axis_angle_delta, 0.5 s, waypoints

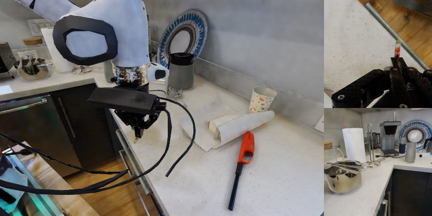R 322 -331 78, -1 -1 -100, -33 94 0, 6. Camera 67 -597 405, 68 48 -55, 57 -82 0

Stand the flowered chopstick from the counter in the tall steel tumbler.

position: 8.6 11.9 8.8; rotation: -0.67 0.10 0.73 33.3; gripper: 0.0
